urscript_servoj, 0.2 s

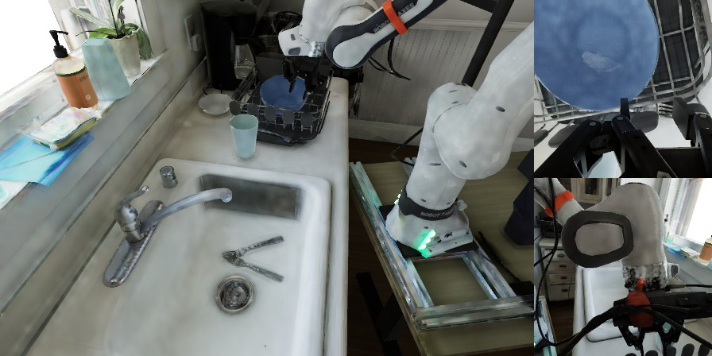R joints -18 -25 -38 -152 -40 145 -77, 253 -393 187, 7 -33 -94, -79 56 -26, 45. Camera 459 479 660, -9 -72 -69, -99 12 0
servoj([-0.3179, -0.4362, -0.6693, -2.6568, -0.7024, 2.5326, -1.3438])
rq_move(124)

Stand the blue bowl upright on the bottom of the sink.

servoj([-0.3766, -0.5082, -0.6998, -2.6904, -0.7877, 2.5536, -1.4365])
rq_move(125)
